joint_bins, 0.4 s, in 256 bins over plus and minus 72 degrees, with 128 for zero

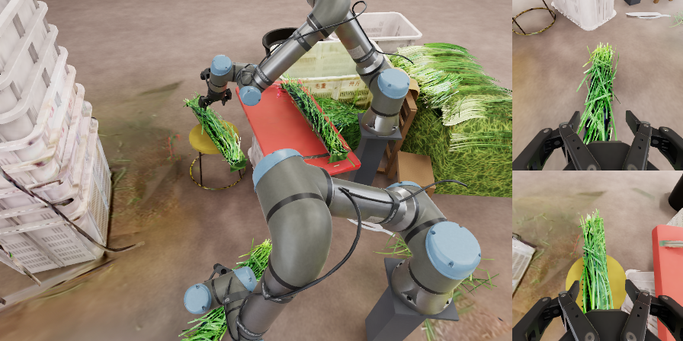R joints -76 -130 -94 -36 66 68, 736 -431 418, 25 -38 -89, -83 -55 0, 88. L joints -70 -150 -101 -37 69 135, 553 319 161, -18 -47 -87, -93 36 0, 88. Camera 406 787 1291, 8 -69 -72, -99 -11 0

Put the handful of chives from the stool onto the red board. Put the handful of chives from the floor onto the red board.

129 121 132 131 125 129 255 126 122 135 124 130 133 255
